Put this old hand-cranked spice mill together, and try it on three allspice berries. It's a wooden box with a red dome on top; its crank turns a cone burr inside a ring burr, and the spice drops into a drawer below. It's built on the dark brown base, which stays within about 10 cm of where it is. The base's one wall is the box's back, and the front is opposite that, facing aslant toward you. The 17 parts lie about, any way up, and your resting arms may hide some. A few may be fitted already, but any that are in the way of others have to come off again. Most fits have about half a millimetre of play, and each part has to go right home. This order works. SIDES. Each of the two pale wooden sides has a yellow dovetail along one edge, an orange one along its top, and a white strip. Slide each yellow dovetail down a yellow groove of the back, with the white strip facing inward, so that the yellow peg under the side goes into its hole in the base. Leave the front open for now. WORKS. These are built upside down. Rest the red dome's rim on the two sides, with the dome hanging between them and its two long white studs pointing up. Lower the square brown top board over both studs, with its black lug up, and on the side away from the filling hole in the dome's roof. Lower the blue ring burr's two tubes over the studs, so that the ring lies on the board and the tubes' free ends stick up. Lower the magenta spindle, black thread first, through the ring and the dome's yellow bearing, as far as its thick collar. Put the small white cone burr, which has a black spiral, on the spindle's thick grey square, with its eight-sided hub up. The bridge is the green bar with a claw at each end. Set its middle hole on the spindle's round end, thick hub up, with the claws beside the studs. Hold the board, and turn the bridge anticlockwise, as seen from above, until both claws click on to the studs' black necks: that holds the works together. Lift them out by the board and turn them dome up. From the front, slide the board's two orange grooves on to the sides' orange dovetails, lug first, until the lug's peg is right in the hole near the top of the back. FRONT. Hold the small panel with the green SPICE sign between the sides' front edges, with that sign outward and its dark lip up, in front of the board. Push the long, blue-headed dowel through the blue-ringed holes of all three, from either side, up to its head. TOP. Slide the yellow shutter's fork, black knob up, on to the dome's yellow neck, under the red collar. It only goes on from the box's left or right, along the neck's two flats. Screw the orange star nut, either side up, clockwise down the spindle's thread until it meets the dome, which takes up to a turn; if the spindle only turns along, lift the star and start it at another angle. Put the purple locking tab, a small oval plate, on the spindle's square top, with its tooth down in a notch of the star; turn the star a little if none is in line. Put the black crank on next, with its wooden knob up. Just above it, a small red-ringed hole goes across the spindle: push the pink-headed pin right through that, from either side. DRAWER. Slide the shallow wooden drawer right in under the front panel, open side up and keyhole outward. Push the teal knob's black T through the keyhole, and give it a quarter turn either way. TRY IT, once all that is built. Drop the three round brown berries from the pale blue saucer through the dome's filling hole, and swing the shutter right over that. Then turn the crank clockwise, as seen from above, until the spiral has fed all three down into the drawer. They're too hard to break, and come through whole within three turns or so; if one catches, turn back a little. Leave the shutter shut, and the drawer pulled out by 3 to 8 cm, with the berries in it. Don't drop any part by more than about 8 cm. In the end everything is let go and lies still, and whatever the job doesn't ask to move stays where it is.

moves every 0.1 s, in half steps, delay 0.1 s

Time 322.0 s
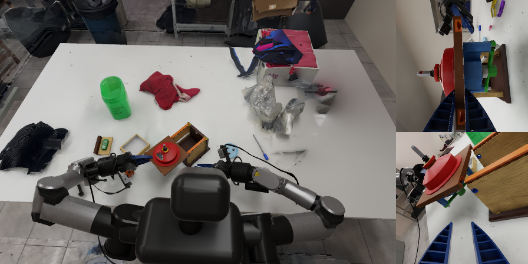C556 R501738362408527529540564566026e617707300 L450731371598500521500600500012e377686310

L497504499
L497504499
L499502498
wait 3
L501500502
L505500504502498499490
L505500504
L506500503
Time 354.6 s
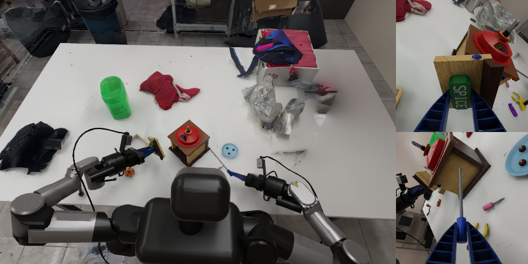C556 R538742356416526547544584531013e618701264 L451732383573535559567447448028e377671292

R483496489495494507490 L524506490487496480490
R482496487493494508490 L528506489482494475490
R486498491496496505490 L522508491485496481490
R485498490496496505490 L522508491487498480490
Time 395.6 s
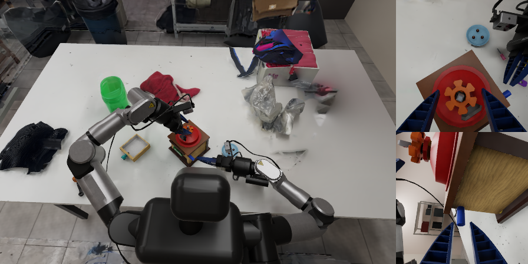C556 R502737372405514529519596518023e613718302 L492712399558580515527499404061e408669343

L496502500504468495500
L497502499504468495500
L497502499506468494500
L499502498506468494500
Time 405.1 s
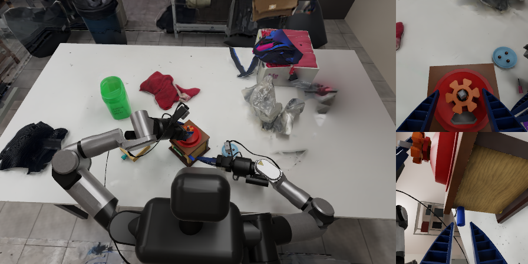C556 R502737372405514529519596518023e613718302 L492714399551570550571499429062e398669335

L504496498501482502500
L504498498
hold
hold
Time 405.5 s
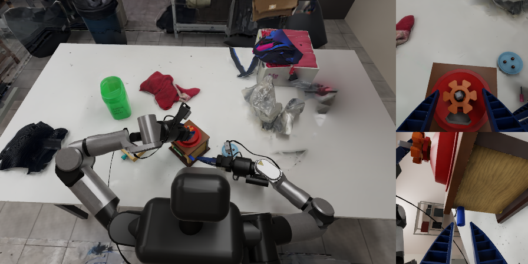C556 R502737372405514529519596518023e613718302 L492713399545570555578499438062e401668337

L498502501
L498506501
L498510501
L500510500
L500510500
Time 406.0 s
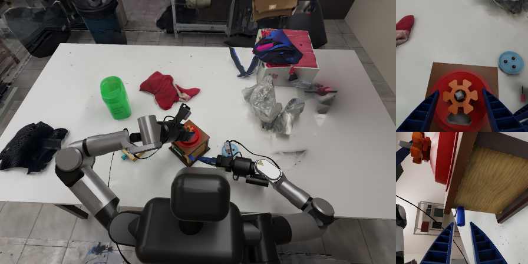C556 R502737372405514529519596518023e613718302 L492715399545570556578500438062e401668337

L500510500
L500508500
L500504500
hold
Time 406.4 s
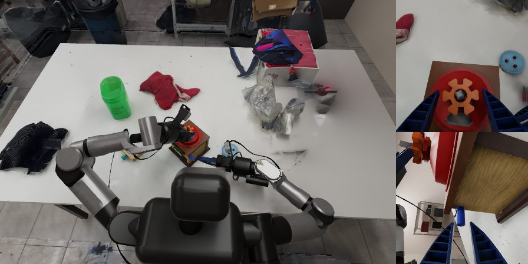C556 R502737372405514529519596518023e613718302 L492716399545570556578500438062e400669337

L500500500501500502460
L500500500501500502460
L499502498500500500460
L499502498500500500460
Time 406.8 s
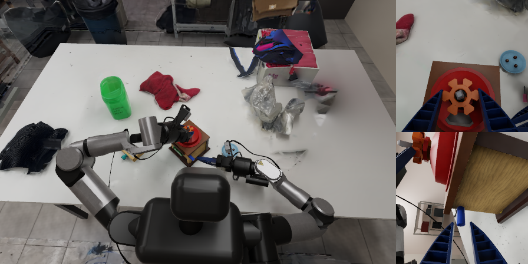C556 R502737372405514529519596518023e613718302 L492716399544570556578500438050e400669337

L500500500500500500460
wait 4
L500500500502500495490
L500500500504500491490
L499502498503508494490
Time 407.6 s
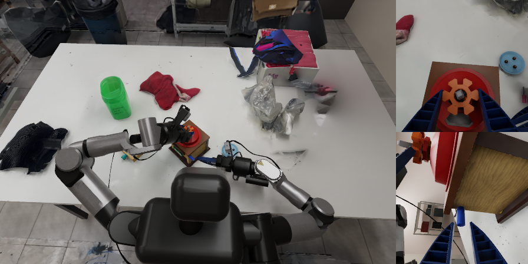C556 R502737372405514529519596518023e613718302 L492716399546569556578499438050e399669337

L501502497501516497490
L500502500499516498490
L500502500499516498490
L500502500499516498490
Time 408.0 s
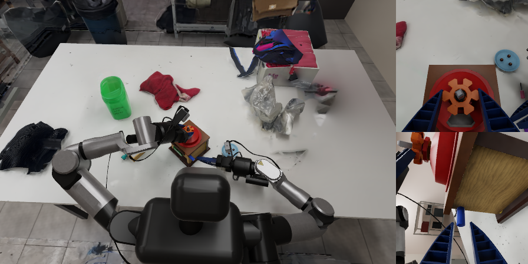C556 R502737372405514529519596518023e613718302 L492716399553567552571499429050e397671335

L500502500499516498490
L500502500499516498490
L500502500497516499490
L500502500497516499490
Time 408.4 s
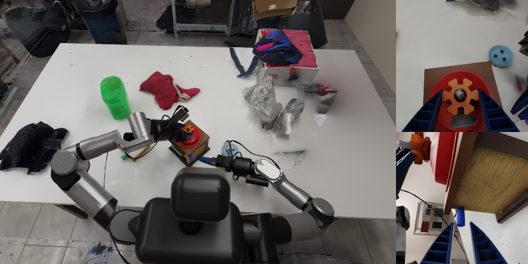C556 R502737372405514529519596518023e613718302 L492716399559567545561499421050e395673334

L500500500499516498490
L500502500499516498490
L500502500499516498490e498524510
L500502500499516498490e501524511
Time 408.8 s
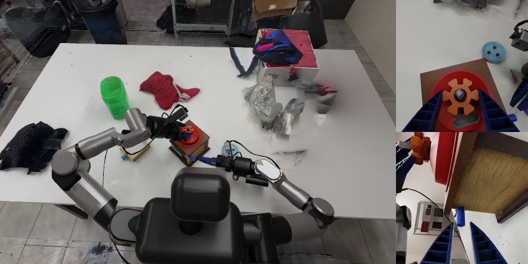C556 R502737372405514529519596518023e613718302 L492716399564567537550499414050e395675335

L500502500497516499490
L500502500497516499490
L500502500499518498490
L500502500499518498490
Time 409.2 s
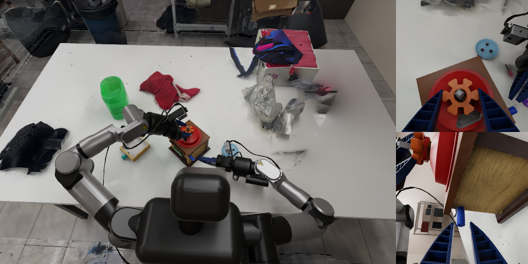C556 R502737372405514529519596518023e613718302 L492716399569567528539499408050e396678337

L500502500498516501490
L500502500498516501490
L500502500499516498490
L500502500499524498490
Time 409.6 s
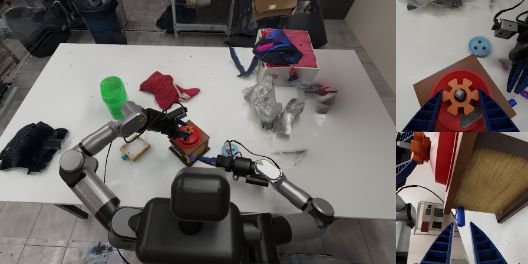C556 R502737372405514529519596518023e613718302 L492716399571567519526499404050e398681340

L500502500498532501490
L503502501497534499490
L503502501497534499490
L501502502498532501490
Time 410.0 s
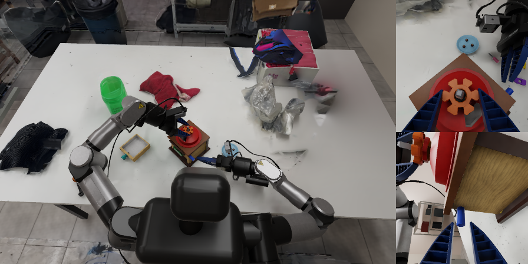C556 R502737372405514529519596518023e613718302 L492716398574567501503499400050e404684346

L501502502500534500490
L501502502500520500490
hold
hold
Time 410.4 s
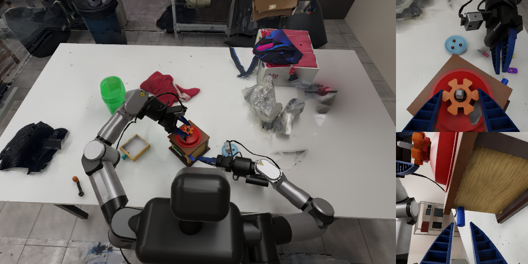C556 R502737372405514529519596518023e613718302 L492716398573567488484499401050e413685351

hold
L500502500500498500514
L500502500500498500513
L500502500500500500511
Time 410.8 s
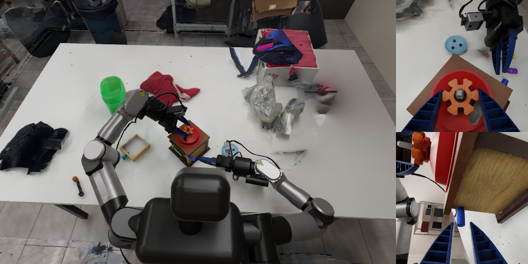C556 R502737372405514529519596518023e613718302 L492717398573567488485498401055e413685351

hold
hold
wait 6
L500488500500492500500
L500478500500484500500
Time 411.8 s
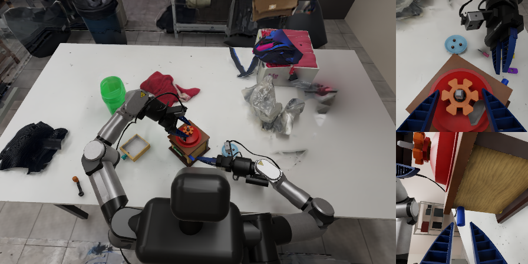C556 R502737372405514529519596518023e613718302 L493717398573567488486498401061e412685350

L496484502501474502500
L498492501503468501500
L497502499501466502500
L496506497499464503500
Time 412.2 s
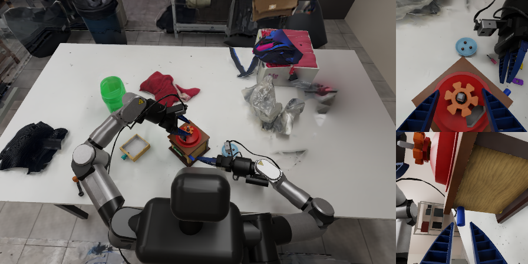C556 R502737372405514529519596518023e613718302 L493713399574568504506498400061e405683345

L496502497502464504500
L496502497502464504500
L499500498502464504500
L499500498502464504500
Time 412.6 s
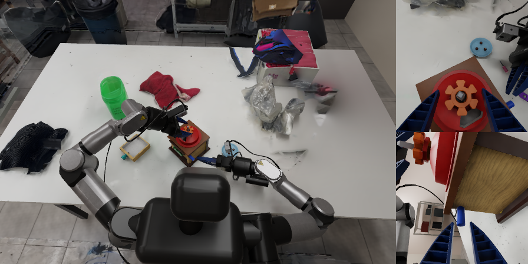C556 R502737372405514529519596518023e613718302 L492714399569569523534498406061e398678339

L499498498503464501500
L499500498503464501500
L499500498502466504500
L501498497502466504500
